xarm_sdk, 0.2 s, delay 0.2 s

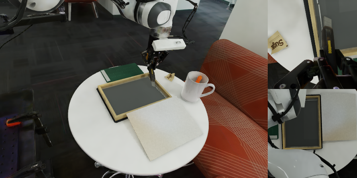R 730 165 88, -2 -1 -100, -99 11 2, 25. Camera 326 -390 551, 37 64 -67, 90 -43 9
arm.set_servo_cartesian([730.2, 164.6, 87.7, 178.9, -0.8, -96.4])
arm.set_gripper_position(241)

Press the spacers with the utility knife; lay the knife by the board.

arm.set_servo_cartesian([731.6, 167.8, 88.7, 179.7, -0.2, -98.0])
arm.set_gripper_position(5)
